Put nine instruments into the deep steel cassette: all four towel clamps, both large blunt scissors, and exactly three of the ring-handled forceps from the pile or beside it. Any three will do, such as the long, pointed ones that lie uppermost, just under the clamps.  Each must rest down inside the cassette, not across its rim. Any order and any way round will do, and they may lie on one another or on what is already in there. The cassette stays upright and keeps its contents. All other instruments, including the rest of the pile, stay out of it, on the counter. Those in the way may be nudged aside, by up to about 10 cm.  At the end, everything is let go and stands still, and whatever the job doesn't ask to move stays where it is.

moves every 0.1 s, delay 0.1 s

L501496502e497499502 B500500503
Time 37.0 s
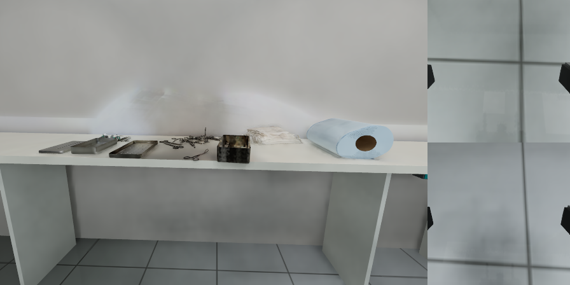C512 R599697402497565576600501503082e609662257 L392711383496568573600502503082e391664238 E500512

R501495504 L504487510502501499500e489498508
R501494504 L511475518504502499500e478496514
R500496502 L515465522505503499500e467493521
R500497502 L521457523506505500500e458488526
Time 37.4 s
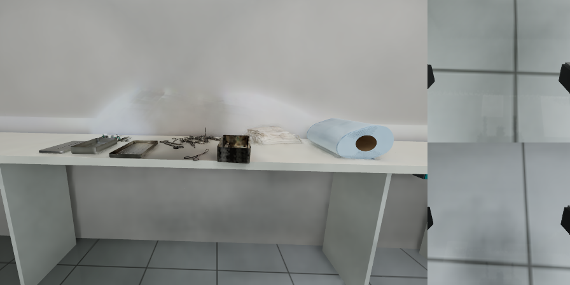C512 R599698402497565576600502503082e609662257 L395704386498565576600501501082e384663242 E500512

R501497502 L524455520506505500500e451483530
R500497501 L526456514505505499500e446477533
R500499501 L525461505503505500500e444470534
L521469496502505500500e443463533
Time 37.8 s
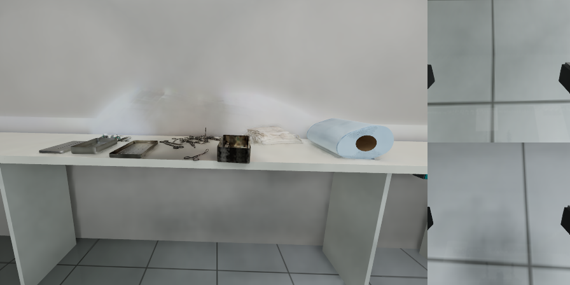C512 R599698402497565576600502503082e609662257 L405688392504560580600500496082e366657252 E500512

L514479488500504500500e445458530
L505489480498503501500e447452528
L495496475497501501500e451449524
L485501471495498502500e456448519
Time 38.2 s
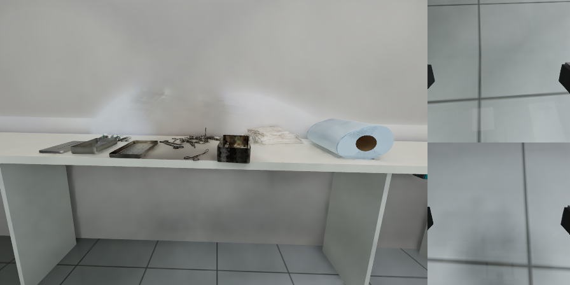C512 R600698402497565576600502503082e609662257 L412679385508561579600498491082e341637265 E500512

L477504469495497502500e462449515
L472506470495496502500e467451510
L469507472495495502500e474457507
L473505477496495502500e481465503
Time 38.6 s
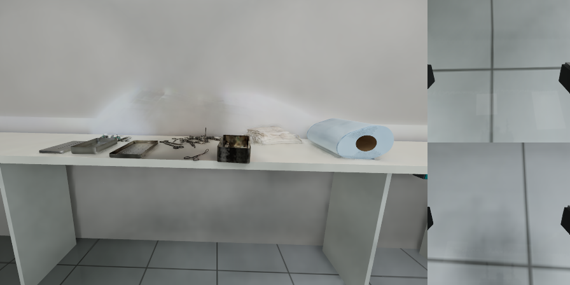C512 R600698402497565576600502503082e609662257 L403681370503567574600499496082e325617270 E500512

L477502484497496502500e487474502
L486500492e492484501
L493500499e497493501
L497499502
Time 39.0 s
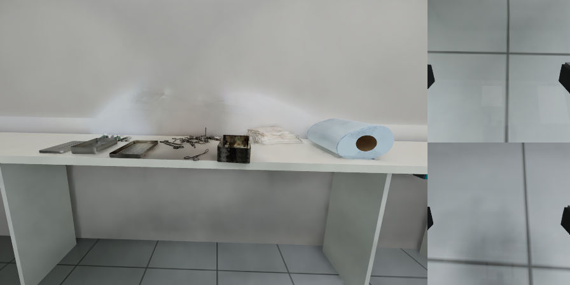C512 R600698402497565576600502503082e609662257 L396683363499570571600501500082e320607270 E500512

L499498503
L499499504
L499499504
L498499504
L499499502
hold
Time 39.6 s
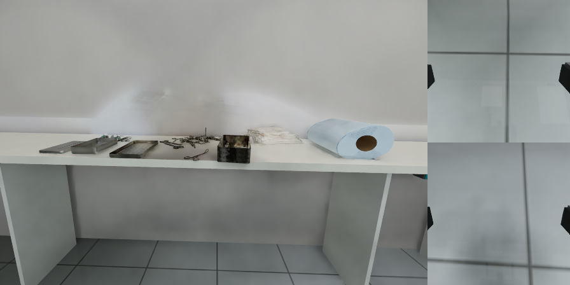C512 R600698402497565576600502503082e609662257 L396682364499570571600501500082e319606271 E500512

hold
hold
R505485489497501500500 L502486497502500499463
R505485489 L503481491500499500463
R508477487497501500500 L503479491503501499487
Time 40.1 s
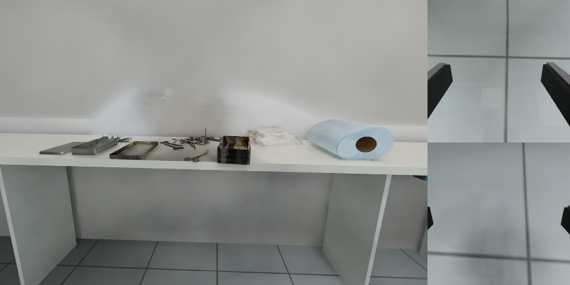C512 R600696400497567574600502503082e609661256 L396680364499569573600501501054e319605270 E500512

R506483489 L502481492501501499500
R502493497 L500489490496499501500
R506485488497500500500 L503481493502500500500
R505485489 L503482493501500500500
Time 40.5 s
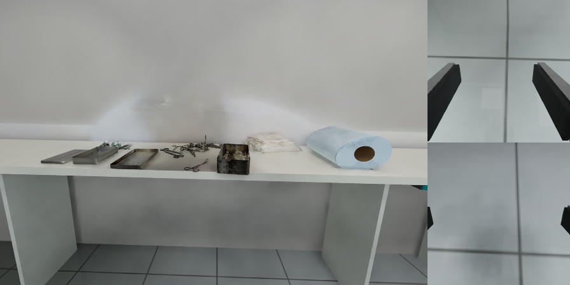C512 R598700397498569572600501502082e606661255 L392682362499568574600500501047e315607269 E500512

R503492498 L501490491497499501500
R506484488497501500500 L502482493503500499500
R505484489 L504482492501501499500
R502492498 L500490491496500501500
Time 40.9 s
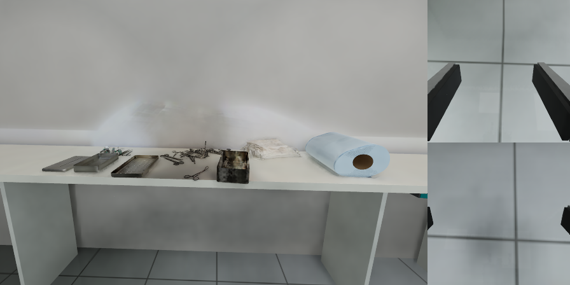C512 R602704394498572570600501502082e610662253 L396685358499567574600500501046e318610266 E500512

R506484488497500500500 L503481494503500499500
R505485488 L503481493502500500500
R503492497 L501491491496500501500
R506484489497501499500 L504482493502501499500
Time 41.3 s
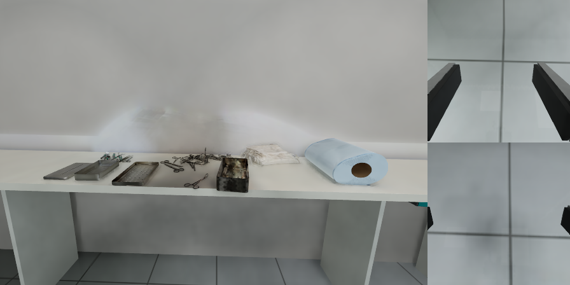C512 R608707389499573568600501501082e614662248 L399688353499568574600501501046e321612263 E500512

R505485489 L502481492501500500500
R501492498 L500490492496499501500
R500484489498500500500 L500479501500499499500
R500485489 L501479500499499499500
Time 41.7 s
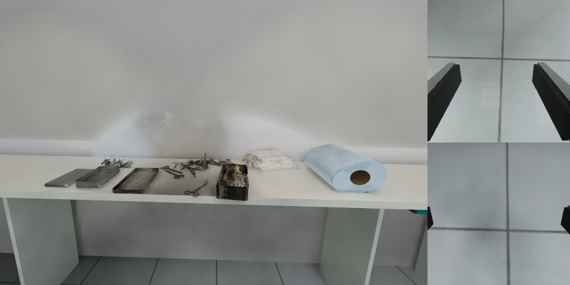C511 R607711389498575566600500503082e615662251 L399690350497568573600500503046e322613260 E500512

R500493497 L500486495496499501500
R500485488497500501500 L500478501500499500500
R500485488497500501500 L500478500499499499500
R500493497 L500486496496499500500
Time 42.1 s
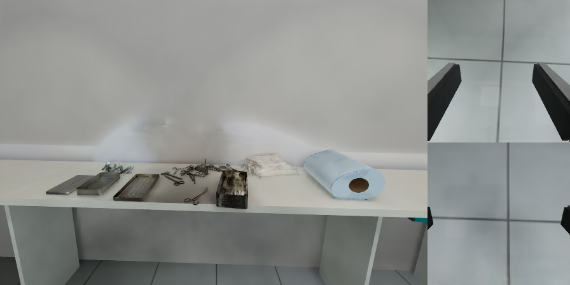C511 R605713382499577563600501501082e611661245 L397689351498569572600500503046e319613264 E500512

R500485488497500500500 L500479501499499500500
R500485489 L500478500498499500500
R500494497 L500486495496500500500
R500485488497500500500 L501479501499499500500
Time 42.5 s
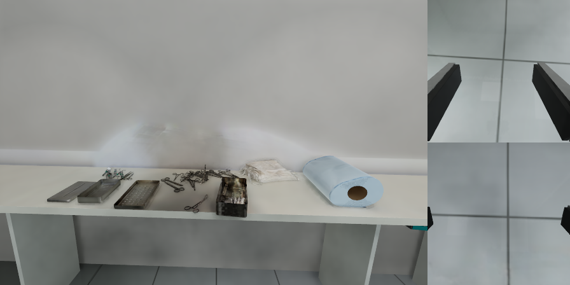C512 R607717379499579562600501500082e613661243 L398691350497572569600500504046e321613265 E500512

R500485489 L500478499498499500500
R499492498 L501485495497500499500
R500483489497500500500 L500479502499498500500
R500485488 L500479500498498500500
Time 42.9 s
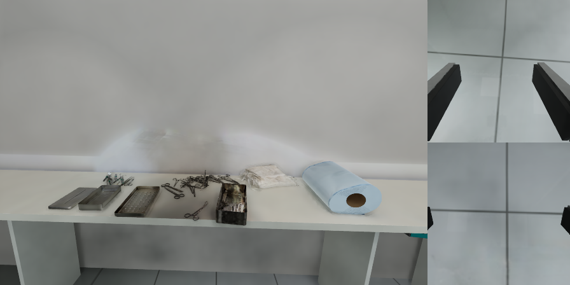C512 R607722375498581559600501502082e614663241 L398694347495575566600500507046e323615262 E500512

R499493497 L501485496497500500500
R500485488497500500500 L500479501498499500500
R500485489 L500478500498499500500
R499493497 L500484495
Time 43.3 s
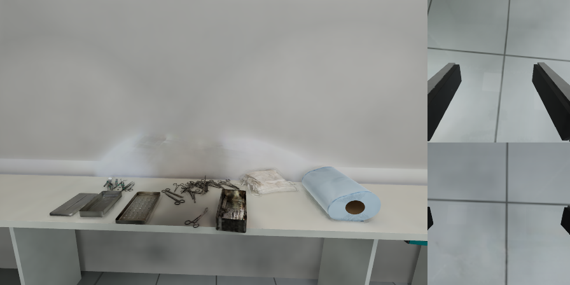C512 R603728374499583556600501501082e610665242 L394697351495577564600500508046e319617268 E500512

R500484488497500500500 L500479501498499500500
R500485489 L500479499497499499500
R500493498 L501484495
R500484488498500500500 L499479501498498501500
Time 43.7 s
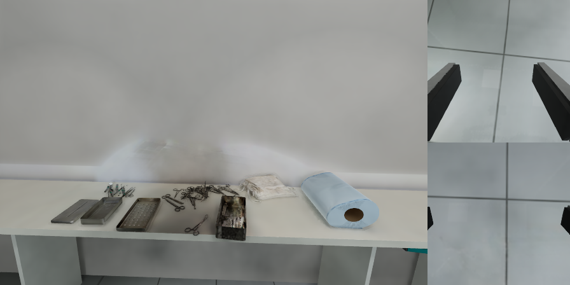C512 R604728365500584555600501499082e608663234 L395696348496579562600500507046e318615268 E500512

R500485489 L500479499497498500500
R500493497 L501485497
R500485488497500500500 L499480501497499500500
R500485489 L500479499497499500500
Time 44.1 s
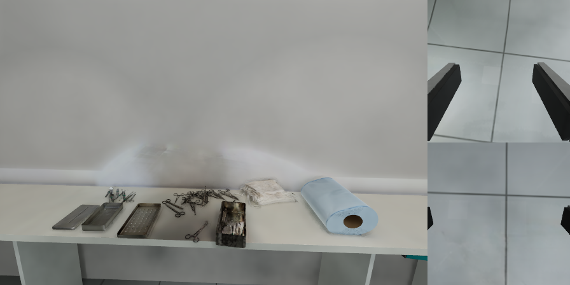C512 R603733360499585552600501500082e608663232 L394697345495581558600500510046e319615266 E500512

R500493497 L501482497
R500485488497501500500 L500478502497498500500
R499485489497500500500 L500479498497499500500
R500492497 L501484497
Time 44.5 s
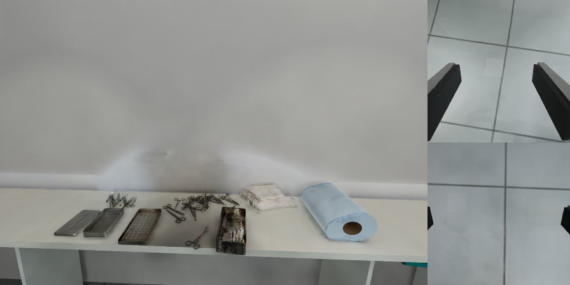C511 R607738362499587549600500501082e614665236 L398699348493583555599500513046e324618270 E500512

R500483489497500500500 L499479502496498501500
R500485489 L500479498497499500500
R500493498 L502484498
R500484488497500500500 L500479500496498500500
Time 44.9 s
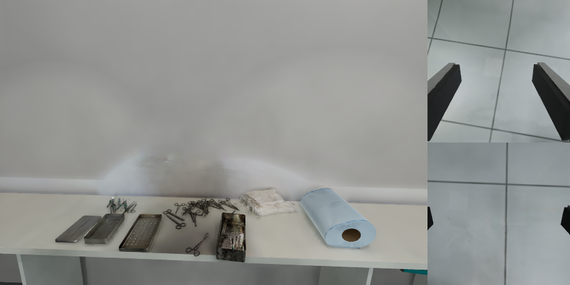C512 R606740356499588547600501500082e611664232 L397698347494584554599500512046e323617271 E500512

R500485489 L499479498497498500500
R500492498 L501483499
R500485488497501500500 L500479499495499500500
R500485489 L500479498497499499500
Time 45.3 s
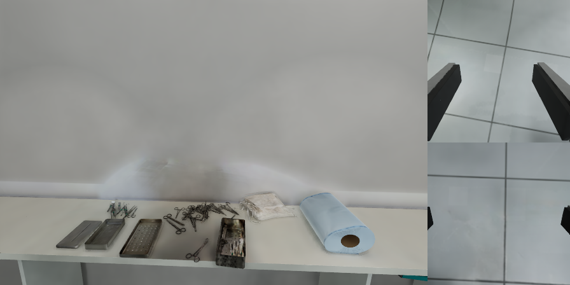C512 R607742353499590544600500501082e612662231 L397698344492587549599501515046e324615271 E500512

R499493497 L501483500
R500484488498500500500 L499479498495498501500
R500485489 L499478498497499500500
R500493497 L501484500
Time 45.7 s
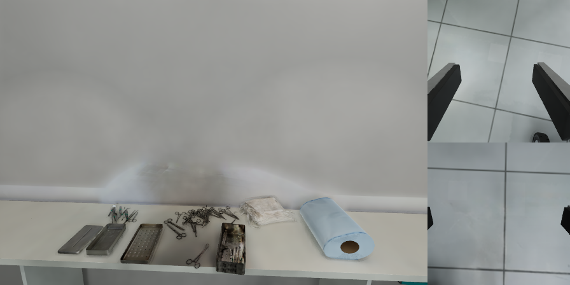C512 R607743348500591541600500500082e612661229 L397696344491588546599501517046e325614272 E500512

R499484489497500501500 L501478498495498500500
R499485489 L499478496498499500500
R500478486497500500500 L502467503497498500500
R500484488 L500477495497499500500
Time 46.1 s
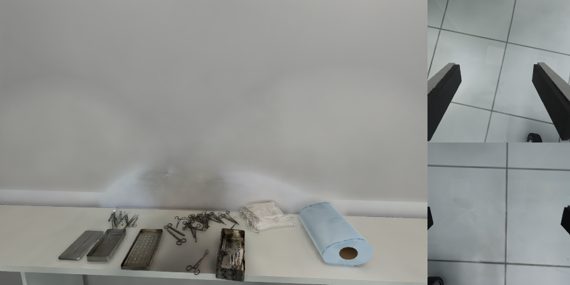C512 R607748347499592538600501500082e612663231 L398698347491590543598501518046e325615277 E500512

R500493498 L501484501503501499500
R500498498 L496492495499499499500
R500497498 L492490500497497499500
R500498499 L492487504497497499500
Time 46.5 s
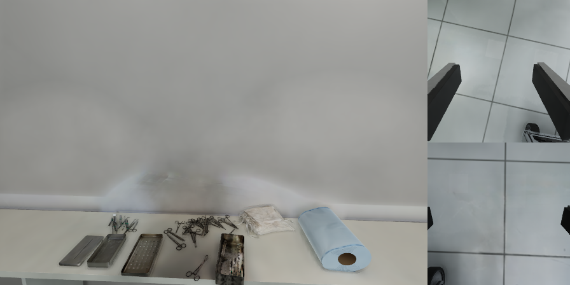C512 R606750342500593536600501499082e611661227 L397697344492591542598500518046e323613275 E500512

R500498499 L492487504497497498500
R500498498 L491487505497497499500
R500497498 L491487504497498499500
R500498498 L493487505497498498500
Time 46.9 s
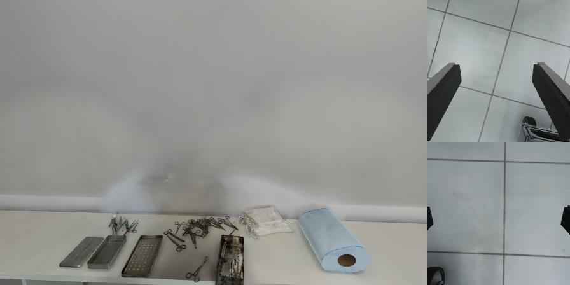C512 R605753341499593537600501500082e610664227 L391697343492593536597499524046e320610275 E500512

R500498499499500500500 L491487504497497499500
R500498498 L492487504497497499500
R500497500 L492488504497497499500
R500498499 L492488504497497499500
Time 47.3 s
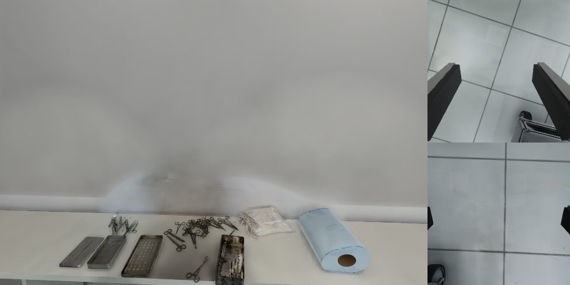C512 R604753341499593536600501500082e610664226 L388692344493595530596498528046e318603278 E500512

R500498498 L492488504497497499500
R500498498 L492487504497497499500
R500498499 L492487504497498499500e500508493
R500498499 L492488504497498499500e501514491
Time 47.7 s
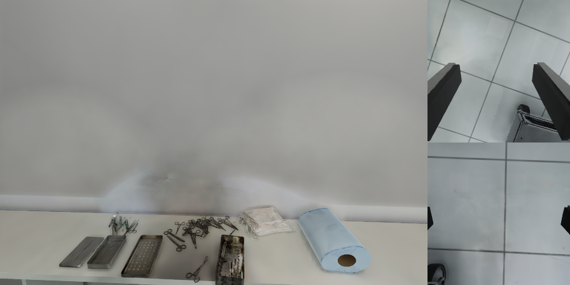C512 R604752340499593536600501500082e610663226 L385688345493596525595498532046e317599279 E500512

R500498498 L494490502496497498500
R500498498499500500500 L493489503497497498500
R500498498 L492487505497497499500e501505497
R500497499 L492488503497497499500e502508497
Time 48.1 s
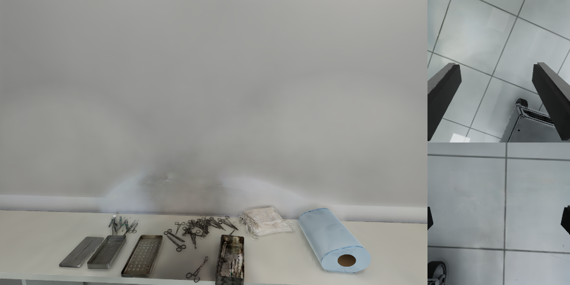C512 R604751339499594535600501500082e610663225 L381682347494598520593499536046e316601277 E500512

R500497499 L495489503497497498500
R500498499 L492488504497497499500
R500498499 L492487505497497499500
R500498498 L492488504496497499500
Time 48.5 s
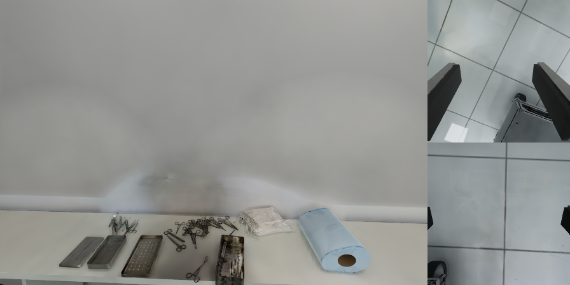C512 R604750339499594535600501500082e610663225 L378678348495599514592499540046e316601277 E500512

R500498498 L493488504497497498500
L496492503
R500499499499500500500 L496493502499499500500
L495492502498498500500
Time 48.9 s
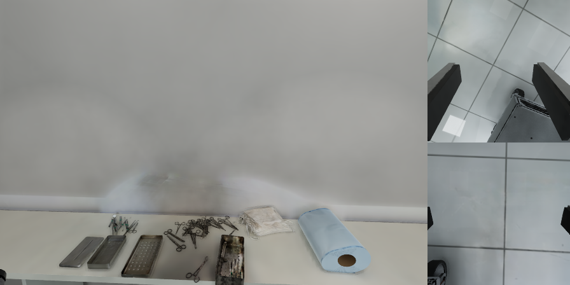C512 R604750338499594535600501500082e610663224 L376674348496599510590499543046e316599278 E500512

R500498500 L494491503498498499500
R500498499 L495492503498498499500
L495493503498498499500
R501499499 L496494502
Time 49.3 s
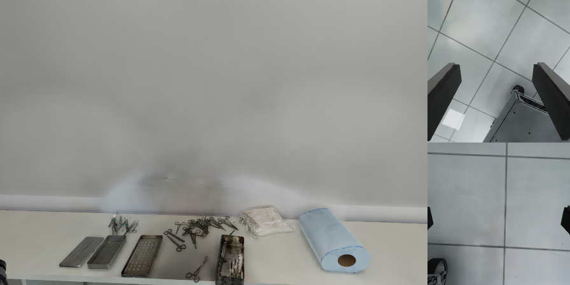C512 R604749338499594534600501501082e610663224 L373671349497600506589500546046e316597278 E500512

L497494501498499499500
R500499499 L497494501
L497495502499499500500
L497496501
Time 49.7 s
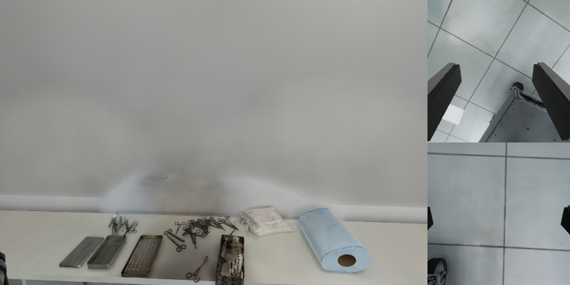C512 R604749338499594534600501501082e610663224 L372669350498600504588500547046e316596279 E500512

R500499499 L497496502499499500500
L498496502
L498496501499499499500e498492502
L498496501e498491502
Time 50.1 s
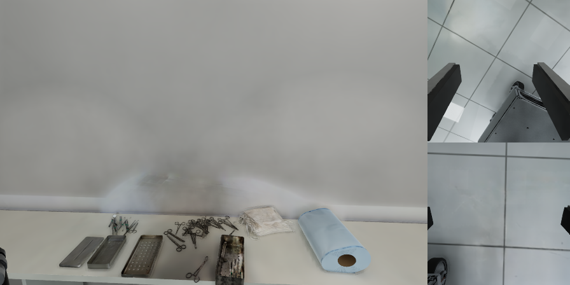C512 R604749338499594534600501500082e610663224 L371667350498600503587500549046e316595280 E500512

R500499499 L496495501499499500500
L497496501
R500499499 L497496501499499500500
L498496501
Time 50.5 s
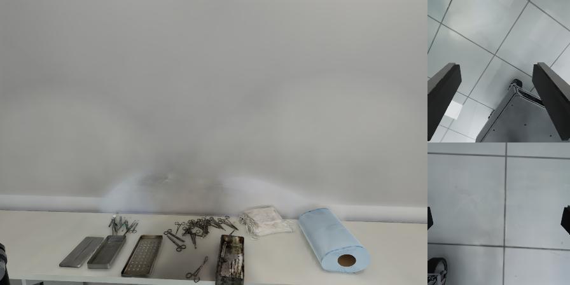C512 R604749337499594534600501500082e610663224 L370665351499600501587500550046e315593280 E500512

R500499499 L498496502499499499500
L499497501
hold
hold
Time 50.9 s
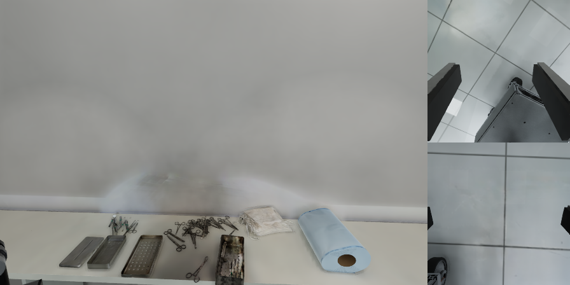C512 R604748337499594534600501500082e610663223 L369664351500600499586501551046e315592281 E501513

hold
E625692
E625692
E580647
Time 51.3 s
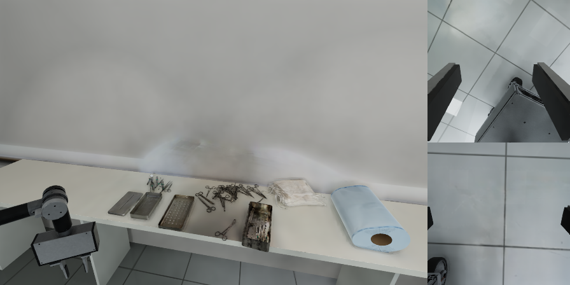C521 R621745314505594534599501485082e609660201 L391661365500600500593501536046e327589304 E511524

E522578
E501520
hold
hold
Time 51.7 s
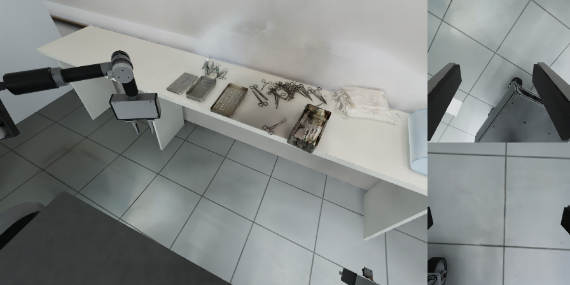C550 R640737274514594531590501457082e596652169 L434653389499600500600501508046e355581349 E525550

B505501497
B510502494
B515502492
B518503492
B519504491
B519504490
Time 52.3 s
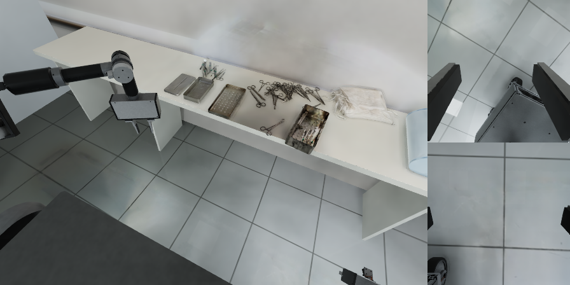C550 R641737279514594531591501458082e599651173 L434653392499600500600501509046e356580351 E525550

B519504490
B519504490
B520504490
B520504490
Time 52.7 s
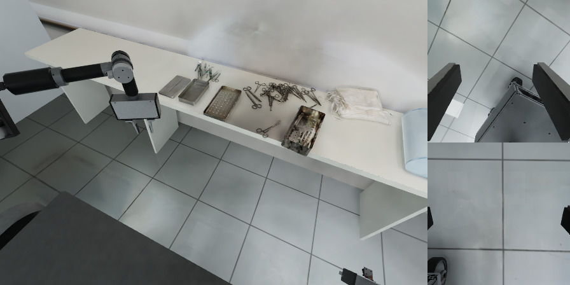C550 R642737278514594531591501458082e600651172 L435653390499600500600501509046e357580350 E525550

B520504490
B519505490
B519505490
B519505490
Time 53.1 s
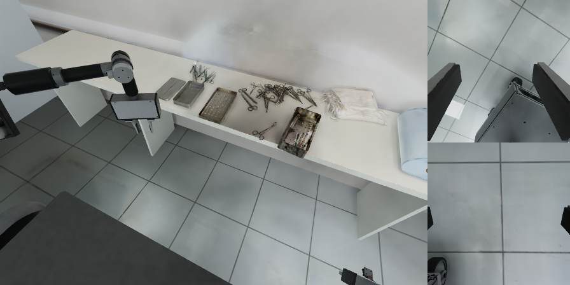C550 R639735272514594531590501457082e595650167 L433651388499600500600501508046e354579348 E525550

B519504490
B519504490
B519504490
B519504490
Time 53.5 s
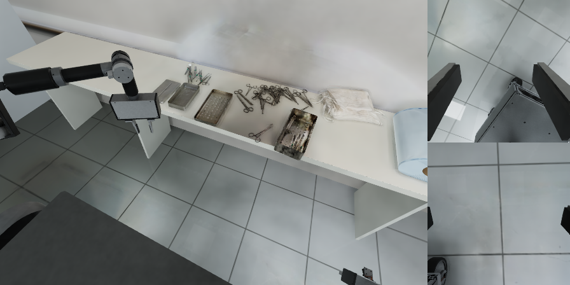C550 R642738275514594531590501456082e597653170 L437654391499600500600501507046e358582352 E525550

B519504491
B520504490
B520504490
B520505490
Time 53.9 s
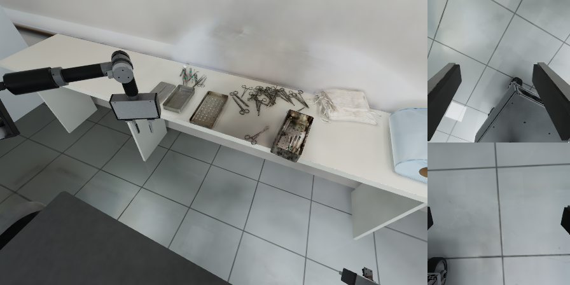C550 R642736277514594531590501457082e598650171 L436651391499600500600501508046e357579351 E525550

B519505490
B519505490
B519504490
B519504490
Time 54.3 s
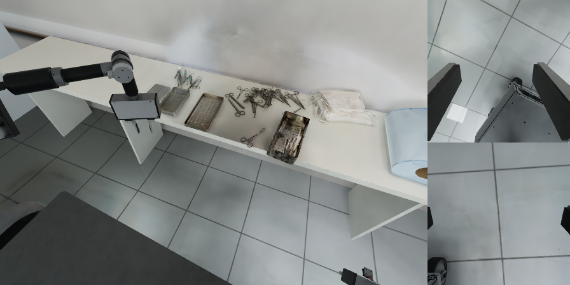C551 R640735273514594531590501457082e596650168 L435651388499600500600501508046e356579349 E525550

B519504490
B519504491
B519505490
B519505490
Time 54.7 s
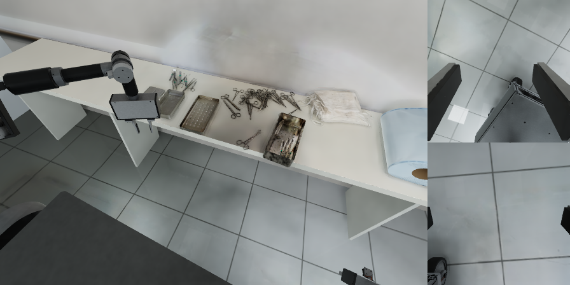C550 R642730277514594531590501456082e598645172 L437646393499600500600501508046e358574354 E525550

B519505490
B519504490
B519504490
B519504490
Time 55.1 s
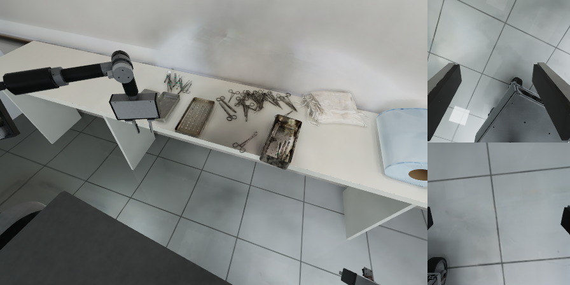C550 R636737276514594531591501458082e594651171 L429653389499600500600501509046e351580348 E525550

B519504490
B519504490
B519504491
B519504490
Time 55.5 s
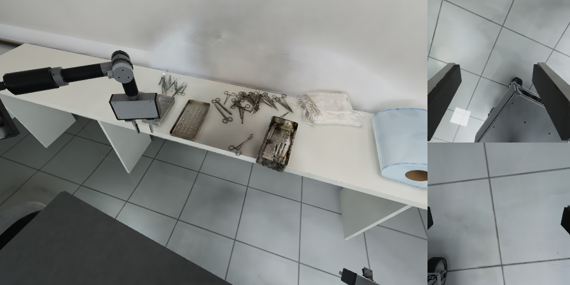C550 R638740276514594531591501458082e595655171 L432656390499600500600501509046e353584349 E525550

B520504490
B520504490
B520504490
B519504490
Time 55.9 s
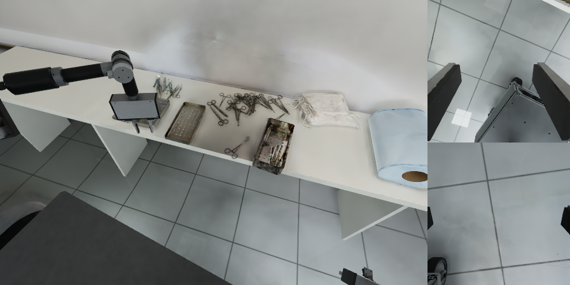C550 R644737276514594531590501457082e600652171 L438653390499600500600501509046e359581350 E525550

B519504490
B519504490
B519504490
B519504491
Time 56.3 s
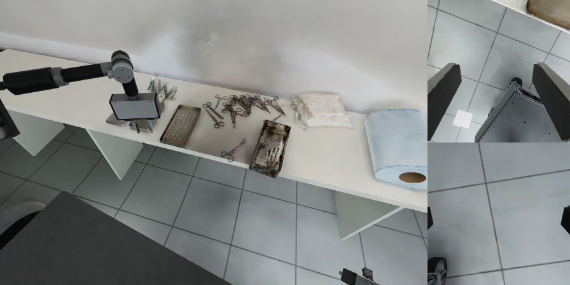C551 R643737278513594532591501459082e602652171 L435653388499600500599501510046e357581346 E525550

B519503491
B519503490
B519503490
B520503490
